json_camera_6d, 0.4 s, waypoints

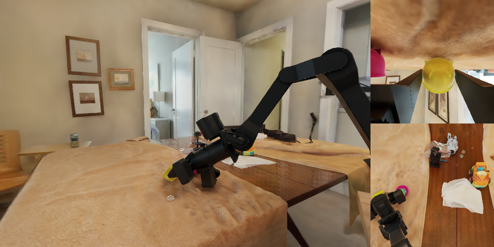R -32 155 601, -77 48 42, -42 11 -90, 51. Camera 257, -1 -99 -10
{"arm": {"position": [-0.032, 0.155, 0.601], "rotation": [0.475, 0.873, -0.113, -0.417, 0.110, -0.902], "gripper": 0.051}}

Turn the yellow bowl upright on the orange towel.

{"arm": {"position": [-0.011, 0.165, 0.593], "rotation": [0.535, 0.833, -0.145, -0.416, 0.110, -0.903], "gripper": 0.048}}
